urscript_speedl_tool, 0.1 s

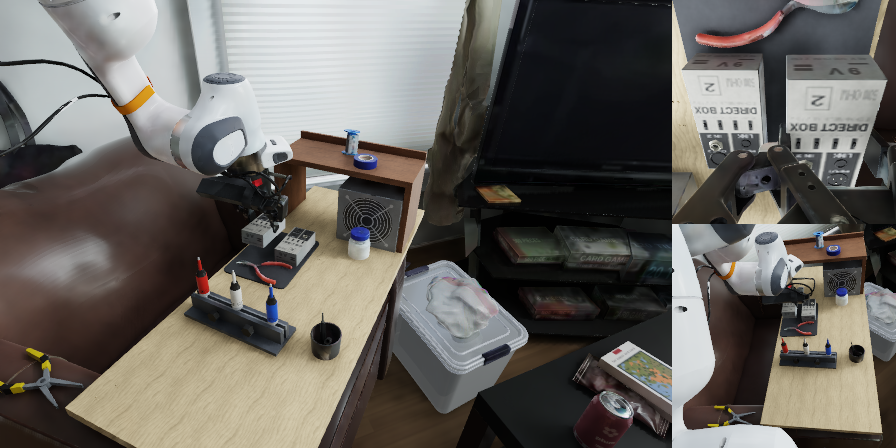R -145 459 740, 10 97 23, -93 1 36, 54. Camera 744, 2 52 85, 100 -4 0

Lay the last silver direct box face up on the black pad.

speedl(in_tool([0.021, -0.001, 0.036, -0.03, -0.03, 0.00]), a=5)
rq_move(215)
